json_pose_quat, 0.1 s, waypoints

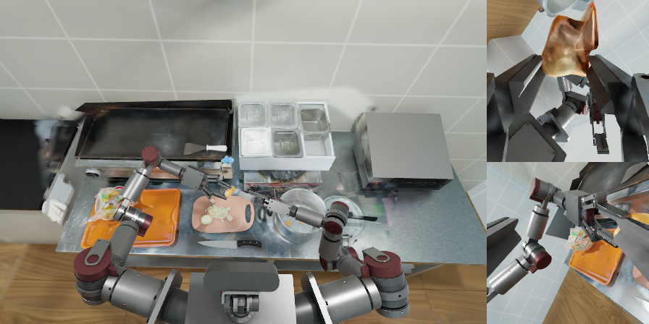R 356 1 476, 43 89 -18, 44 -38 -81, 80. L 416 76 359, -30 -93 -23, 68 -38 63, 39. Camera -109 -4 1399, 55 1 -83, 3 -100 1
{"right": {"position": [0.356, 0.001, 0.476], "rotation": [0.554, -0.766, -0.056, -0.319], "gripper": 0.080}, "left": {"position": [0.416, 0.076, 0.359], "rotation": [0.515, 0.755, 0.214, -0.345], "gripper": 0.039}}

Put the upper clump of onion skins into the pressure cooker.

{"right": {"position": [0.355, 0.001, 0.476], "rotation": [0.556, -0.766, -0.057, -0.319], "gripper": 0.081}, "left": {"position": [0.376, 0.047, 0.483], "rotation": [0.580, 0.615, 0.170, -0.506], "gripper": 0.029}}
